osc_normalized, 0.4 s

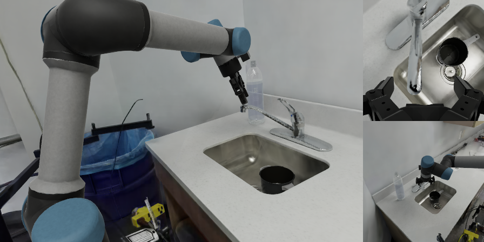R 655 225 179, 24 -25 -94, -72 -69 0, 85. Camera 52 -430 421, 42 85 -32, 86 -48 -15

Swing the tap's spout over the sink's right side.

[0.024, -0.046, -0.135, -0.001, -0.001, 0.004, -1.00]
